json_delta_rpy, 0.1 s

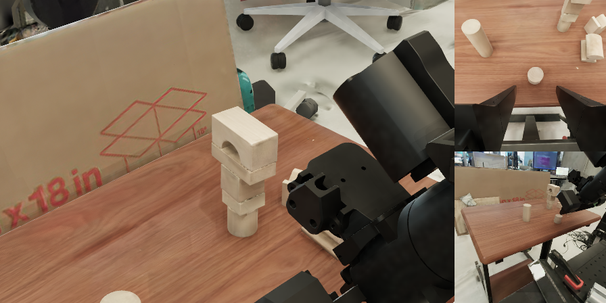R 361 2 64, 57 1 -82, 1 -100 0, 54. Camera 112 319 457, 63 -56 -54, -66 -75 0

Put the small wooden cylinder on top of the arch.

{"arm": {"rotation": {"roll": 0.0, "pitch": -0.2, "yaw": -0.1}}}
